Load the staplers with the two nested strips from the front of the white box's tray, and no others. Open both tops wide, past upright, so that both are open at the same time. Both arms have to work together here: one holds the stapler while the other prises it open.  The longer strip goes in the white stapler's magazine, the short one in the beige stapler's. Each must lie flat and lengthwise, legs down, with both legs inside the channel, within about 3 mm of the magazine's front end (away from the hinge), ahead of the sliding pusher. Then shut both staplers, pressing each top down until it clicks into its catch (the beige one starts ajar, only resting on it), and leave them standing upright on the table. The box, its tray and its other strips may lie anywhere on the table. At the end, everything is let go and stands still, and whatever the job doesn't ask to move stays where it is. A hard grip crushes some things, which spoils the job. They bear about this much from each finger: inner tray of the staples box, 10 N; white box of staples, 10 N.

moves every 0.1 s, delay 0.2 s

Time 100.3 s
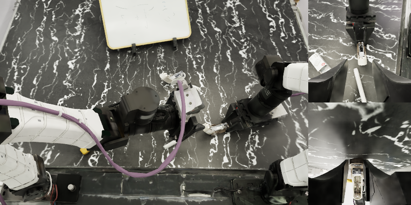C561 R558674325473596491528500404026 L532643319594523524524501403042

R504501504
R504501504
R503501504 L501497501
R503501504 L501497501
R503501504 L501497501
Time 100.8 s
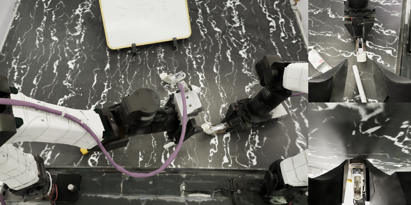C561 R558674325473596491528500404026 L532645318594525523524501403042

R503501504 L501497501
R503501504 L501497501
R503501503 L501497501
R503501504 L501497501
R503501504 L501497501
R503501504 L501497500
R503501504 L501498500
R503501504 L501498500
R503501504
R503501504
R503501503
R503499503501500498524 L500499500501500500490
R503497504501500498524 L500499500501500500490
R504497504501500498523 L500503504499504507492
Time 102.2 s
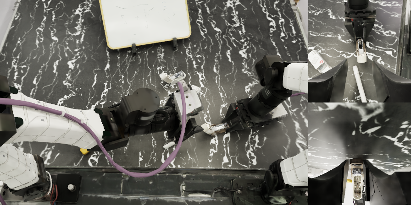C561 R558674325473596491529499404026 L532644319594525523524501403041

R502498500 L499506508497507513500
R501496499 L498509512496511519500
R502494499 L497514511495514523500
R507484501 L493524505495516528500
R512474504 L490533500494517531500
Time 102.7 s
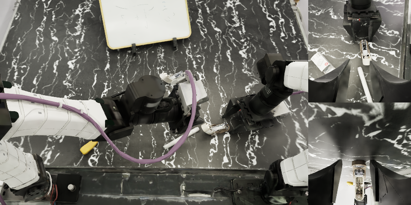C561 R560674327476597493528500404049 L533642323593531520521502402033

R511460504500498503500 L487536498494518532500
R504448502500497506500 L485534498494518531500
R495456496499496508500 L485528496495514525500
R496462496498489506500 L484526495496514524500
R500470497497483504500 L483524495496514525500
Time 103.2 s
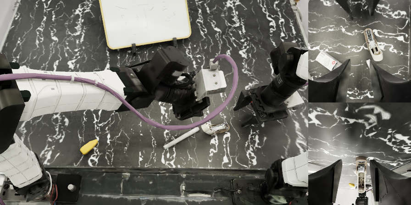C561 R568668330483598495527500404049 L535646328584553507506504400033

R505472502498477503500 L486523499497516527500
R509475506500474502500 L485522502498516528500
R510479504500473502500 L481524500498516530500
R510480503500472501500 L477525499499516531500
R510480504501471502500 L475525500500516532500
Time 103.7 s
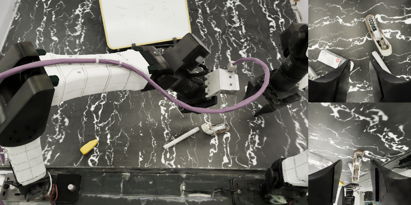C561 R574657334490599494546499411049 L535651332567574496490504401033

R510480505501471502500 L474525500501516532500
R510481506502471502500 L473523500502516532500
R510481507503470502500 L473522499503516532500
R510482508504470503500 L473521497504516532500
R510482509504470503500 L474519495504517532500
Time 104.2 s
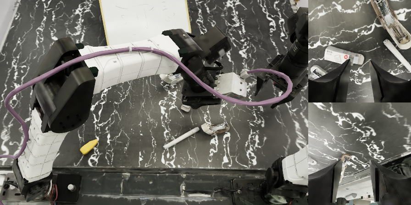C561 R583652338500600495572497431049 L534657338544590493475505403033

R503486505502478505500 L475514492502513526500
R501487505502479506500 L474512493502512525500
R500488505503481506500 L474510494503511523500
R500488506503481506500 L478508496503511522500
R496489506503486507500 L480508494501509519500
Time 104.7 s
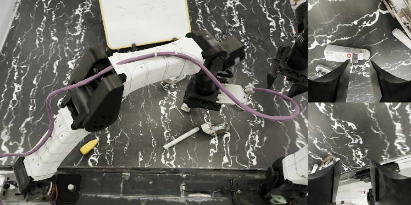C561 R590648341506600499588495453049 L532663341520598496461505408033

R494490506503487507500 L480506491499507515500
R493491506503488508500 L480503489498505512500
R494491506503488508500 L482501489498504510500
R494491507504488508500 L484501489497503509500
R494490507504488508500 L484501488497503509500
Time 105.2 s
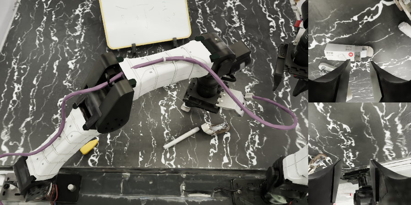C561 R593646343507600502594494466049 L531665343510599500455505411033

R492491507504489508500 L486501489497503508500
R490492507504492508500 L489501491498502506500
R488493506503494508500 L493501494498501504500
R486494505503496509500 L496501498
R486494505503497509500 L497501500
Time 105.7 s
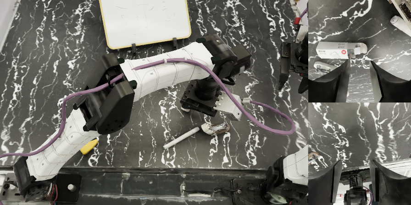C561 R596645343508600504597493476049 L528664341505600499453501412033

R485494505503498509500
R485494505503498509500 L501501502
R485495504502499509500 L502501502
R486497502502499508500 L502501502
R488499501501499507500 L502501502
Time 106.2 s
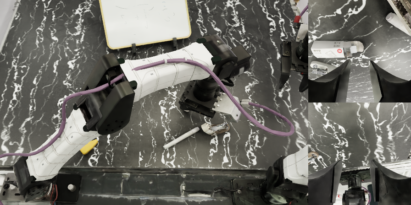C561 R597644344508600505597494478049 L527664340502600498452499412033

R491500500500499505500 L502500502
R494500500500500503500 L502498501
R497500500 L502498501
L502498500
hold
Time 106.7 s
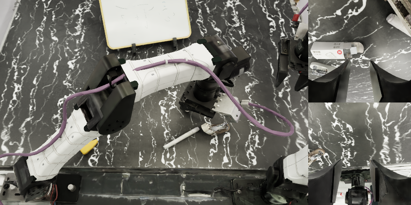C561 R593644345501600507598501479049 L527665340502600498452499412033

hold
hold
hold
L500501501499500492485
L500502503499500485485
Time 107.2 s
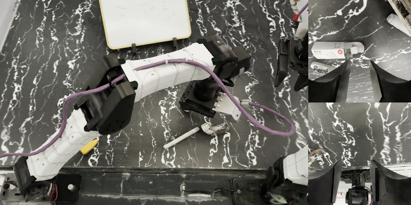C561 R593644345500600507598501479049 L527665340502600498452499412033

L500501503498501478489
L508489509500501470500
L518482515502502464500
L522483514503503463500
L522487510502504471500
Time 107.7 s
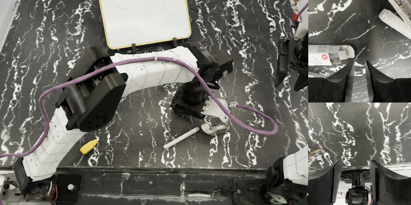C561 R593644345500600507598501479049 L522670338513599493453499412018

L521489507502504479500
L520488505502504486500
L513488502502503490500
L507490500501502493500
L505490499501502494500
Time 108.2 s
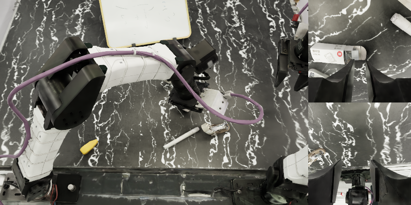C561 R593644345500600507598501479049 L526669341535593493454511412018

L504490500501501495500
L503491501501501497500
L502494502
hold
L498501501
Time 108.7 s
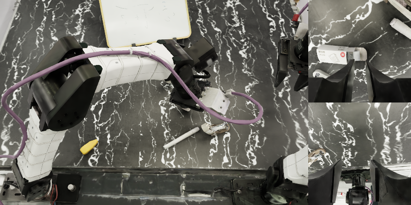C561 R593644345500600507598501479049 L528666341540591493453514413018

L498501501
L499501500
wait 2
L500502501
L501502502501499501500
L502503504
L502504505501498501500
L502507505501498501500
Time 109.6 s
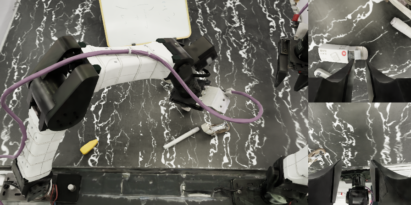C561 R593644345500600507598501479049 L528666341541591493453514413018

L501510505501498502500
L500514504501498502500
L500517504501498502500
L500516504501498502500
L499517504501498503500
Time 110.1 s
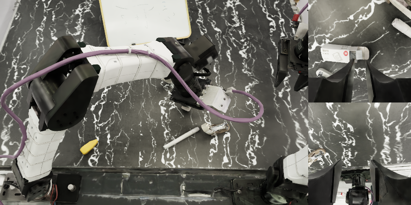C561 R593644345500600507598501479049 L528665342541591493453515413018

L498517503500498503500
L498517502500498504500
L498517502500498503500
L498516502500497503500
L498514502500498503500
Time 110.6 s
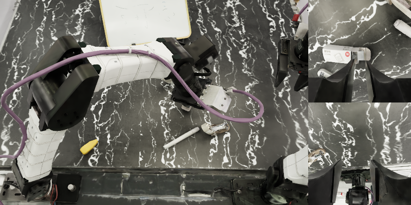C561 R593644345500600507598501479049 L529666342542591494453516413018

L498509501500498502500
L498505500
L499502499
hold
L499500498
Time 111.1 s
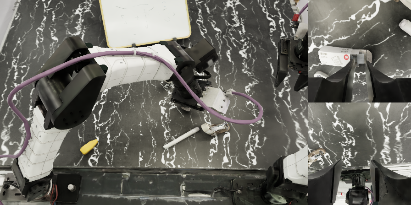C561 R593644345500600507598501479049 L529669343540592495454515413018

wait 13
L500500500
L500501500
L500502500
L501502500
L502501501
L502501501
